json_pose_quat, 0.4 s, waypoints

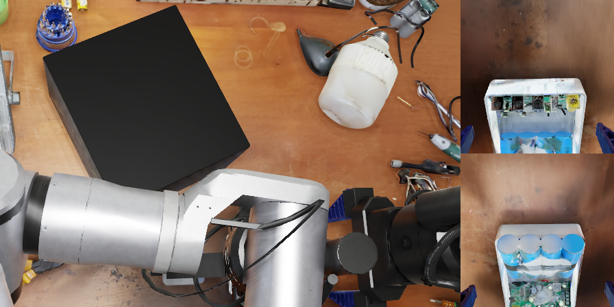R 203 -119 87, 0 20 -98, -100 -3 -1, 91. L 201 -13 61, 0 -7 -100, 100 1 0, 89. Camera 170 193 850, 21 -23 -95, -4 -97 23
{"right": {"position": [0.203, -0.119, 0.087], "rotation": [0.071, -0.714, 0.693, 0.068], "gripper": 0.091}, "left": {"position": [0.201, -0.013, 0.061], "rotation": [0.027, 0.702, 0.711, -0.025], "gripper": 0.089}}

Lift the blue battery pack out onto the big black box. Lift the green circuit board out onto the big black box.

{"right": {"position": [0.201, -0.116, 0.087], "rotation": [0.070, -0.707, 0.701, 0.067], "gripper": 0.090}, "left": {"position": [0.201, -0.004, 0.063], "rotation": [0.031, 0.703, 0.710, -0.028], "gripper": 0.088}}
